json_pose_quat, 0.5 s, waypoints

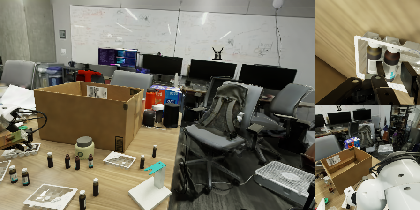R 517 362 32, 55 5 -83, -59 73 -34, 22. Camera 27 -302 449, 95 17 -27, 20 -97 9
{"arm": {"position": [0.517, 0.362, 0.032], "rotation": [0.277, -0.358, 0.888, -0.081], "gripper": 0.022}}

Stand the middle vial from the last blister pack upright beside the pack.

{"arm": {"position": [0.518, 0.364, 0.017], "rotation": [0.280, -0.360, 0.886, -0.079], "gripper": 0.023}}
